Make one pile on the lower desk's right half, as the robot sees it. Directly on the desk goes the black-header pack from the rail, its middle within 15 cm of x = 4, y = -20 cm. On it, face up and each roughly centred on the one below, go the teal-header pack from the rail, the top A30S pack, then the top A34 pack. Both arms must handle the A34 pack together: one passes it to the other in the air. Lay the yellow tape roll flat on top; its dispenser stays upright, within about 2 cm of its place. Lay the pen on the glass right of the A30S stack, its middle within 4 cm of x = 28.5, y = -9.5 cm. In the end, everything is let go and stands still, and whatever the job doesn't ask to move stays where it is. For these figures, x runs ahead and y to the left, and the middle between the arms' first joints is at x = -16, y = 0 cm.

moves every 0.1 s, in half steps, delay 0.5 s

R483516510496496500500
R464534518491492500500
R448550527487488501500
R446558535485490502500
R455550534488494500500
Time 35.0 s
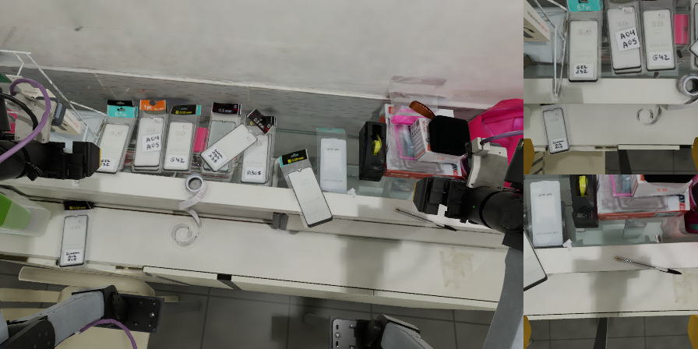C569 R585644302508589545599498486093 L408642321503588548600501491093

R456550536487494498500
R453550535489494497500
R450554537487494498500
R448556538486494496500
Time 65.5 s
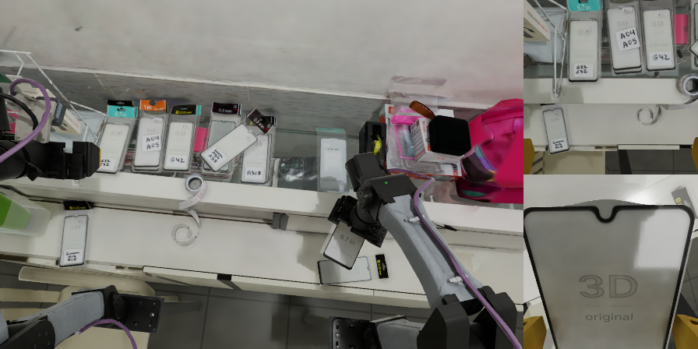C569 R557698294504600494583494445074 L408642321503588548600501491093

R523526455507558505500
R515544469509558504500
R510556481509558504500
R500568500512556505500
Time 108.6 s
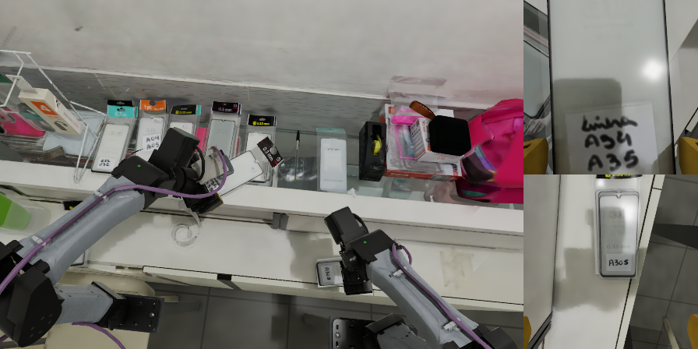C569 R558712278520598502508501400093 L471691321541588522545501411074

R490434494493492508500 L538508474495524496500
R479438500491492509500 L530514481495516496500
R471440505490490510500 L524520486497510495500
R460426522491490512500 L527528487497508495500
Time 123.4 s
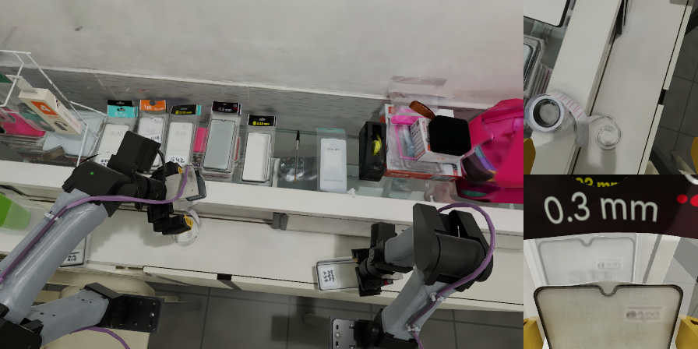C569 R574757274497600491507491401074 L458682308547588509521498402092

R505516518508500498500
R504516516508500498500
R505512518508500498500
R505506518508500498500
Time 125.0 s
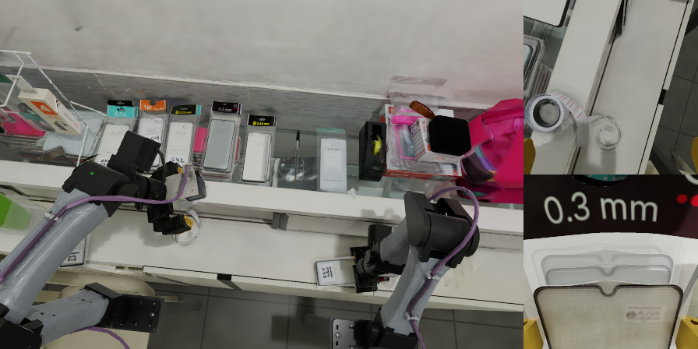C569 R575765278498600497507497400074 L458682308547588509521498402092

R499500498500498500520
R499500498500500500512
hold
R499472498
R499446498
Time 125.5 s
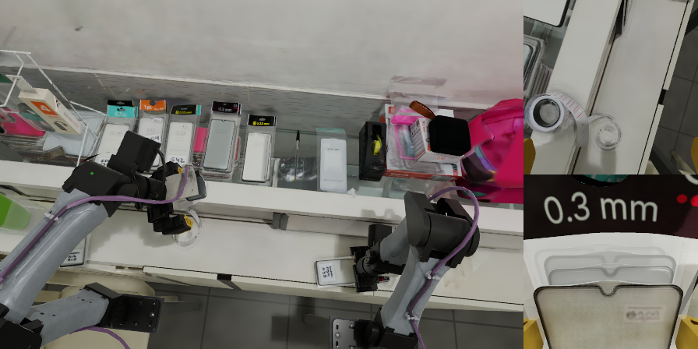C569 R575765278498600497507497400081 L458682308547588509521498402092

R499406498
R499378494
R494366473489500501500
R490364453481500504500
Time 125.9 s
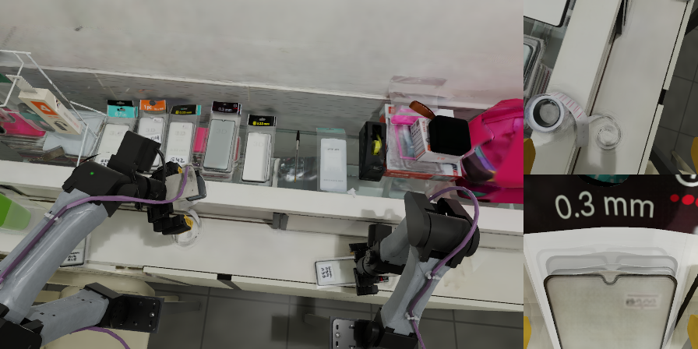C569 R575765278498600498507498400093 L458682308547588509521498402092

R489364447478490501494
R491362450477480497494
R493358456479466491489
R494358453479458487489
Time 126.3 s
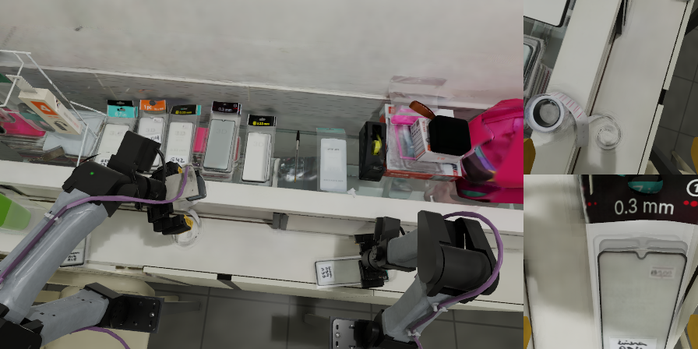C569 R576748285500600507507507401093 L458682308547588509521498402092

R498356451480452484489
R502356451483450482489
R505362460485448481489
R506370469488446479489
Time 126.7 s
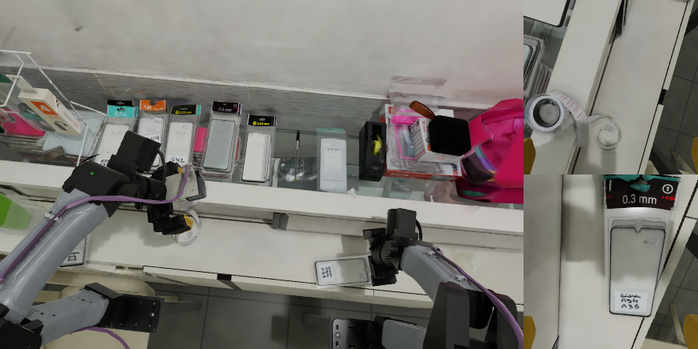C569 R576726284500600508514507401084 L458682308547588509521498402092

R507388492491446480489
R509402511494446481489
R510426534496448481489
R510448551498450480489
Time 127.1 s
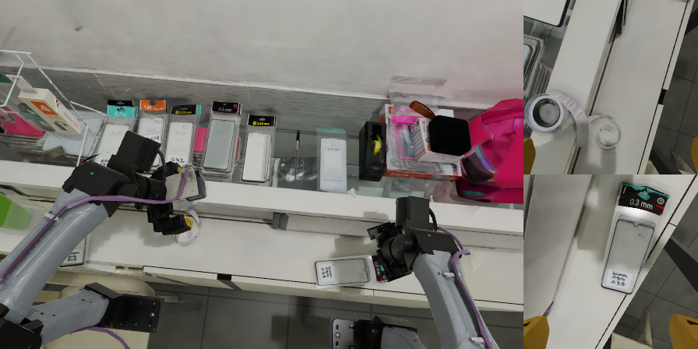C569 R575703284505600508536506407066 L458682308547588509521498402092

R509468545497460483489
R511478556501462486489
R511480572506464485489
R510482588510464485492
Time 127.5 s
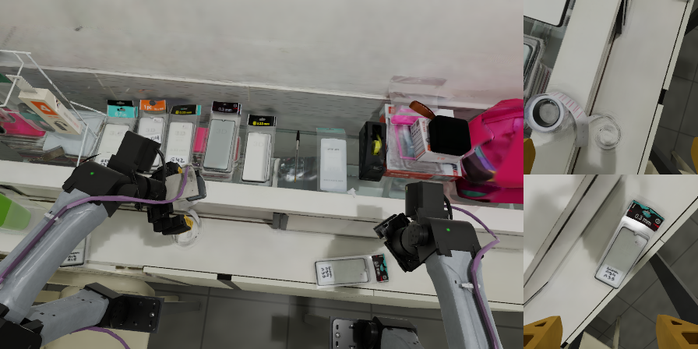C569 R575688289509599511559504419049 L458682308547588509521498402092

R510484600516464487500
R509482607518462488500
R508480612521462488500
R507480586519472489500
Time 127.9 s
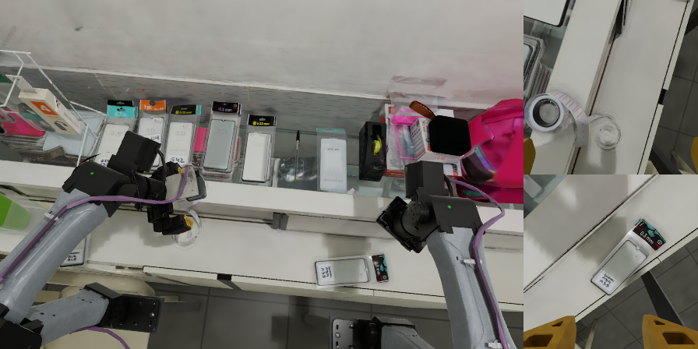C569 R575686297511599510574498432032 L458682308547588509521498402092

R505480587520472491500
R505480591518470492500
R505480612519468494500
R503480588518474495500
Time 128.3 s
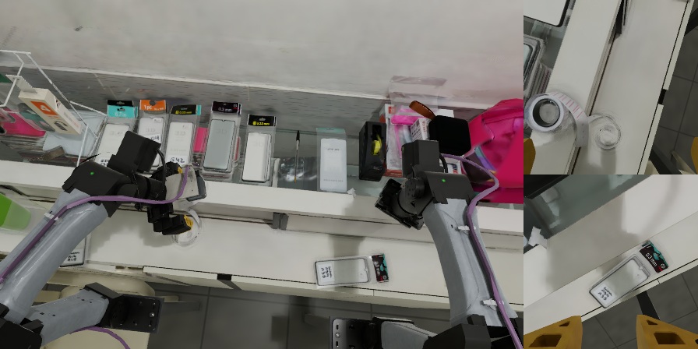C569 R576687308511599512583497444029 L458682308547588509521498402092

R500480587519474496500
R498478591520470498500
R500480606521468497500
R500482587520474498500
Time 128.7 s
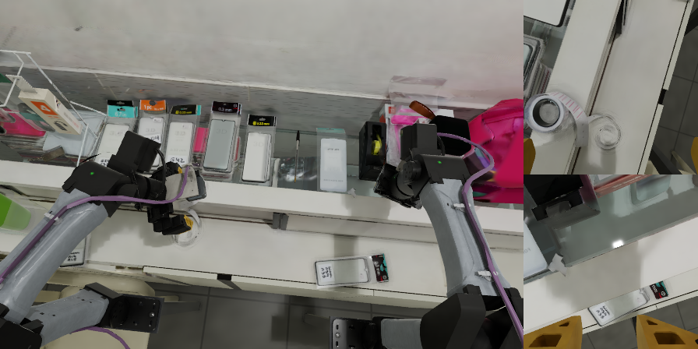C569 R577688319512598518590497456029 L458682308547588509521498402092

R501486575518478499500
R503486567516480500500
R504488569516482500500
R503490563516484500500
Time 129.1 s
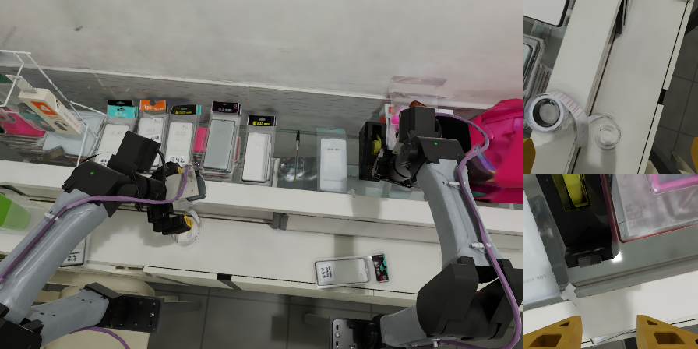C569 R577688333511597524596497471029 L458682308547588508521498402092

R502486549516488500500
R501486543516492500500
R502488540514496501500
R504492539514498501500
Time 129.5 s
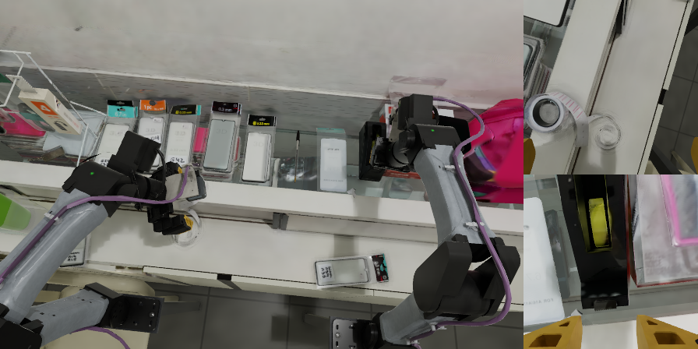C569 R577690340508596527598497481029 L458682308547588509521498402092

R504494539513500502500
R504492539513500502500
R504494539513500502500
R504488537514500501500
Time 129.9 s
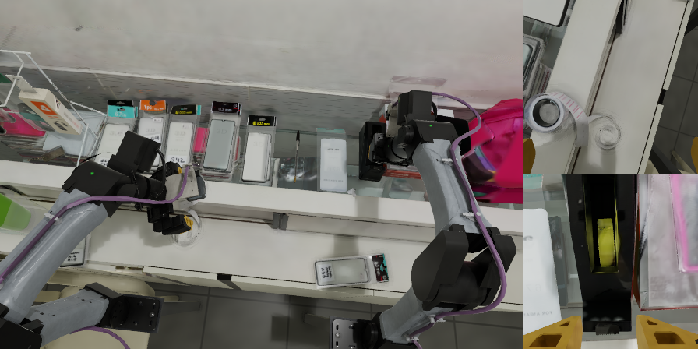C569 R577692343507596529599497486029 L458682308547588508521498402092

R504484532513500499500
R503480530513500499500
R504480528512500500500
R503480526512500500500
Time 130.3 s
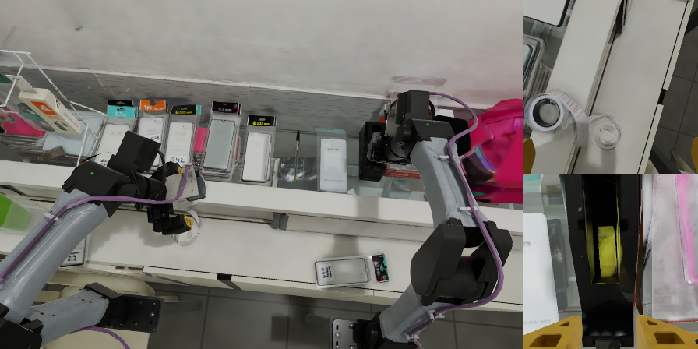C569 R577694345506596528599498486029 L458682308547588508521498402092

R503480526512500500500
R503482521512500500500
R502488515507500501500
R500494509
